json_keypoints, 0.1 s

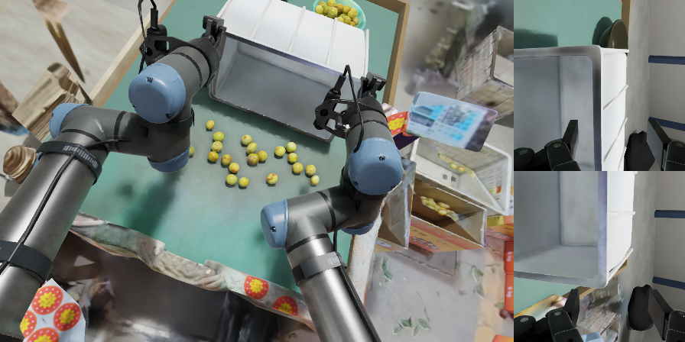R 895 -62 367, 88 -5 -47, 48 2 88, 62. L 906 283 363, 89 -4 -46, 46 1 89, 61. Camera 426 145 858, 38 -6 -92, 26 -95 16
{"right": {"points": [789.5, -55.8, 424.3, 875.5, -62.7, 331.4, 914.4, -61.3, 403.4]}, "left": {"points": [799.4, 288.0, 418.0, 924.6, 283.6, 398.9, 887.2, 283.0, 326.8]}}

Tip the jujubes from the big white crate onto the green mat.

{"right": {"points": [789.3, -55.9, 423.7, 875.3, -63.0, 330.8, 914.2, -61.5, 402.7]}, "left": {"points": [800.4, 288.3, 415.2, 925.6, 284.1, 396.2, 887.9, 283.4, 323.6]}}
